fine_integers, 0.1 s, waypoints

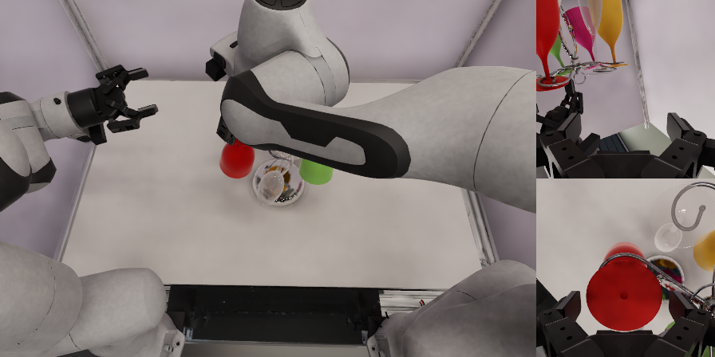R 365 69 350, 12 19 -98, 74 -67 -4, 85. L 446 278 366, 34 -94 5, 92 35 18, 85. Camera -98 9 947, 50 2 -87, 3 -100 -1
36472,6883,34986,-27487,-12109,-2797,8477,44592,27806,36629,10178,12016,-8227,8494

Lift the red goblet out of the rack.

36497,7122,33825,-27471,-12119,-3096,8497,44610,27794,36594,10224,11943,-8223,8496
